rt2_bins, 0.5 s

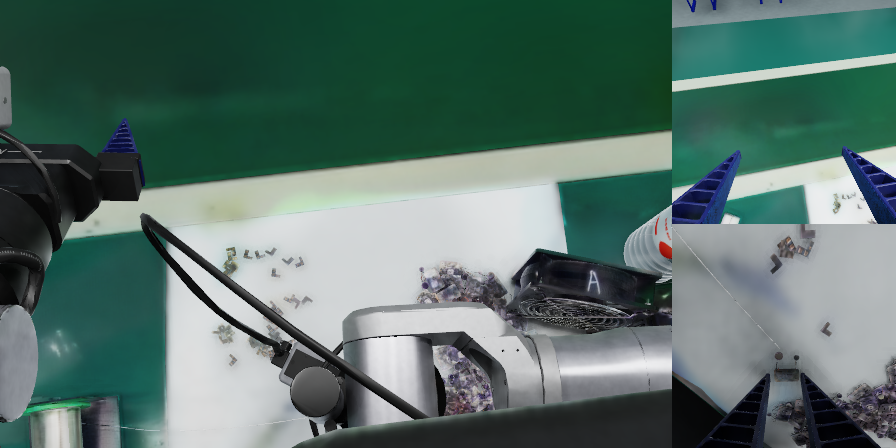R 173 -46 12, 0 1 -100, 83 -56 -1, 33. L 435 210 249, 78 -15 -60, -16 -99 3, 103. Camera 149 15 906, 25 -3 -97, -13 -99 0

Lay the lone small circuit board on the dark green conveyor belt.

0 129 128 128 128 128 129 188 128 128 128 128 128 128 0
